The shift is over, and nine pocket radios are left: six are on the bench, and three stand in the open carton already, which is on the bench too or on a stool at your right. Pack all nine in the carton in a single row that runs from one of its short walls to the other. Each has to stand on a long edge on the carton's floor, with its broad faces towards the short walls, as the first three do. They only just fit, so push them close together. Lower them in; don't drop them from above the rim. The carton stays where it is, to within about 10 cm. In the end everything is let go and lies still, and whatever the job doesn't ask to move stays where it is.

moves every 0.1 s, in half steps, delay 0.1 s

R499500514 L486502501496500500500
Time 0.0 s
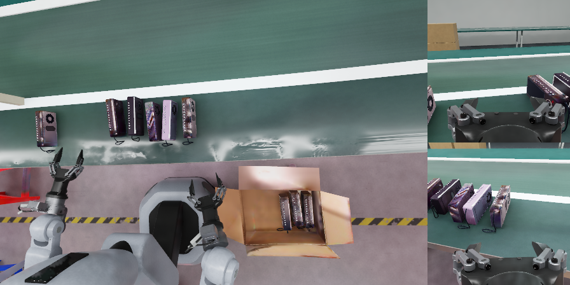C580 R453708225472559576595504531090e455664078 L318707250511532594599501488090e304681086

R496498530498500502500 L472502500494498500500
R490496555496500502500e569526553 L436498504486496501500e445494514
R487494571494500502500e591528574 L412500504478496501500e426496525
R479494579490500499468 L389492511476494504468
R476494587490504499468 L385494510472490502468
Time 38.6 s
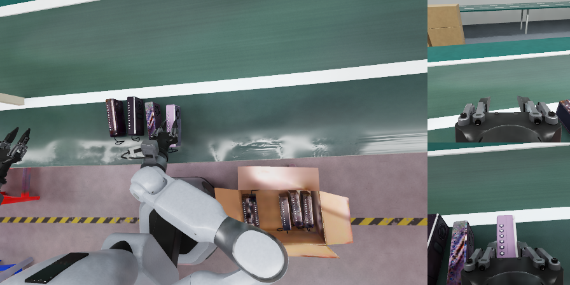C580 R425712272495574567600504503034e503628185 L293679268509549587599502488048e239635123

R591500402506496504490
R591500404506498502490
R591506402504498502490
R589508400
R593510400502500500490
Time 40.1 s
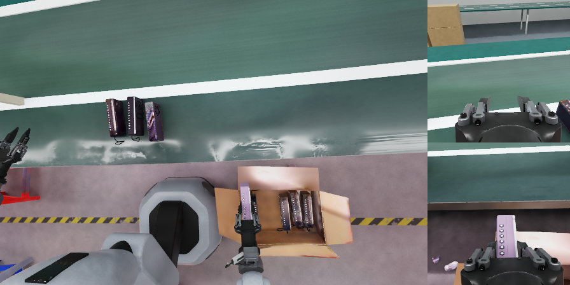C580 R492729196490573567599504510034e505588122 L293679268509549587599502488048e239635123

R582558415492498493490
R575552425492498495490
R551534451494498498490e507524492
R536520470e500516476
R518504497
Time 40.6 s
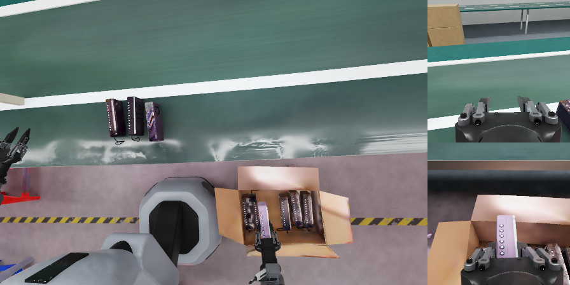C580 R507742177491578562599502513034e508593126 L293679268509549587599502488048e239635123

R508500507
R503498510
R501496510
R501496510
R499496510
R501498508
R502498506
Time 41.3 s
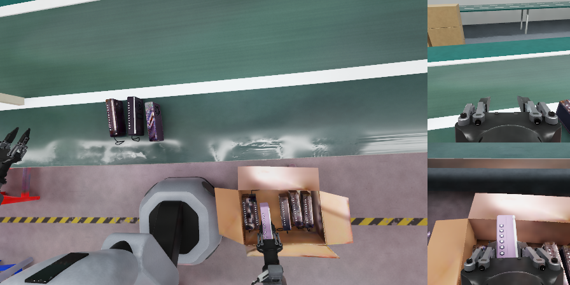C580 R509743176491578562599501513034e508594124 L293679268509549587599502488048e239635123

hold
hold
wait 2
R500514500
R500528500500498498490
R498552496
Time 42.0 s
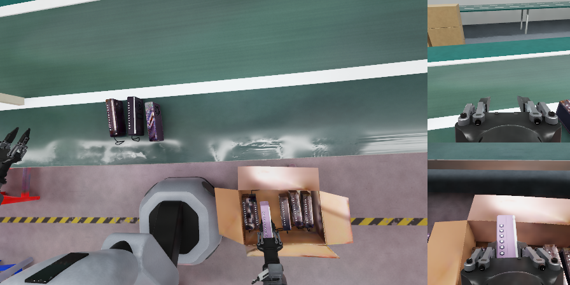C580 R509744177491577563599501513034e508597126 L293679268509549587599502488048e239635123

R498568494e520564531
R498564494e516560527
R504562496
R504570496498500502490
R501572492496498504490
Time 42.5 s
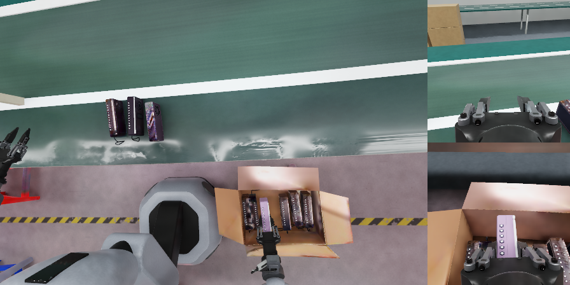C580 R508759178491577563599501513034e512611134 L293679268509549587599502488048e239635123

R504572494498500504490
R502576502499502508490e472580384
R498564506499500508490e468574402
R510546507502504504490
R506538502500502504490
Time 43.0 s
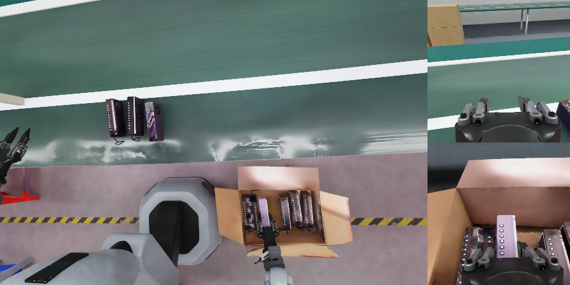C580 R508775177486578561599507514034e508628117 L293679268509549587599502488048e239635123

R502534498500500504490e469548450
R500530496500500504490e466546444
R506522498
R508512507500500502490
R500510502e476524470
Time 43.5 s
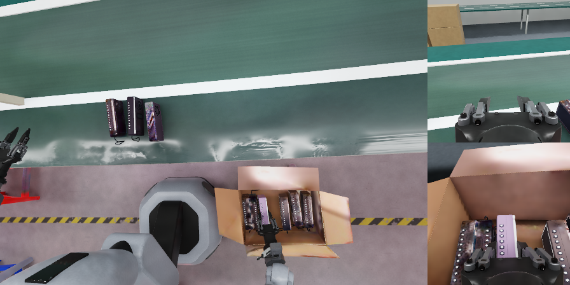C580 R508783177483577562599510514034e502638107 L293679268509549587599502488048e239635123

R496514496e469528458
R498512498
R500510504500502502490
R496510500e479522479
R496508496e479518479
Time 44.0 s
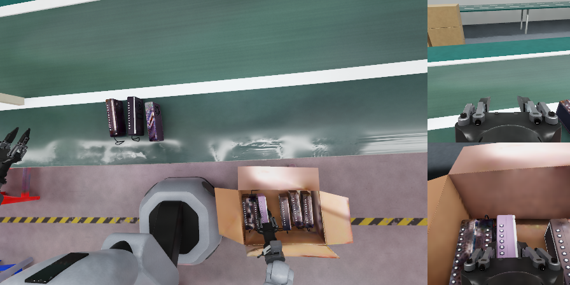C580 R507785177482577561598512514034e498643103 L293679268509549587599502488048e239635123

hold
hold
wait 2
R500504500
R500506500
R500504498500500500514
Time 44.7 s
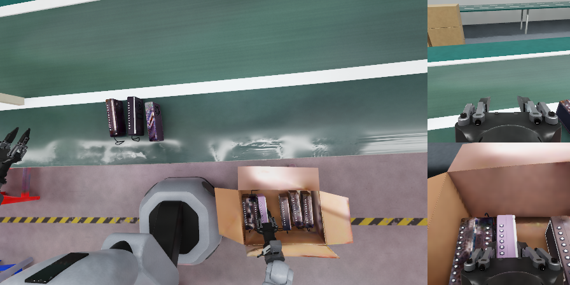C580 R507786177482577561598512513034e495646100 L293679268509549587599502488048e239635123

R498504496500500500506e491508489
R498502496e491506489
R500502496
R500502496
R500502496
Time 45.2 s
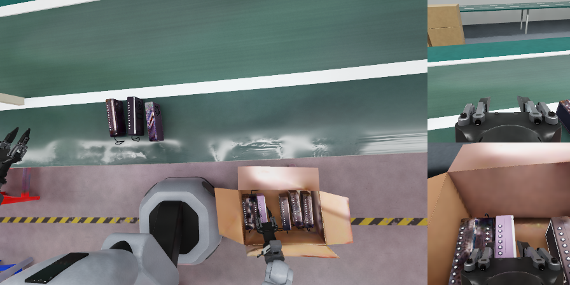C580 R507787177482577562598512514040e494646099 L293679268509549587599502488048e239635123

R502488496
R502472498
R506440494
R509416493
R507392480e502398470
R506374474e492382463
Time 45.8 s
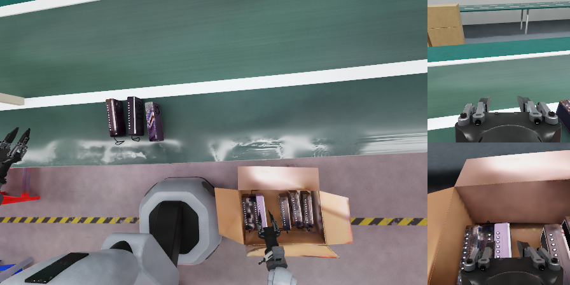C580 R508773175482577561598512513040e497633097 L293679268509549587599502488048e239635123

R480376501496500500500
R452386533490498497500
R419396567492496497500
R411408578490496497500
R406414582490496497500
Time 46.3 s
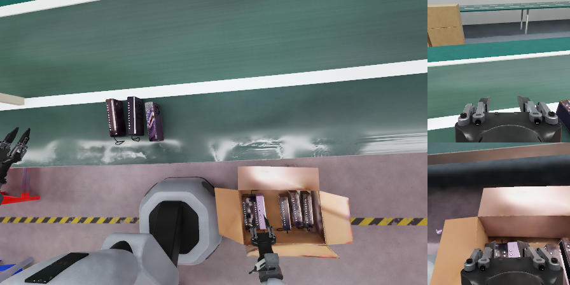C580 R500747180485582555599511512040e495608093 L293679268509549587599502488048e239635123

R408412586492496497500
R406416584492496497500e507472516
R406418586492496497500e516486525
R402426586494494498500
R402430590498494496500
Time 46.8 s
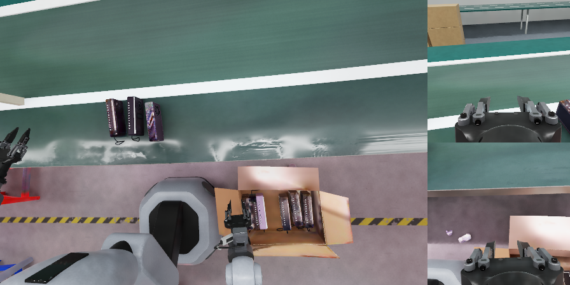C580 R478728199487588545599509511040e497601098 L293679268509549587599502488048e239635123

R399436596
R397442597502496498500e561530610
R397450595502496496518e565526643
R398460591502494496518
R398466593506494498513
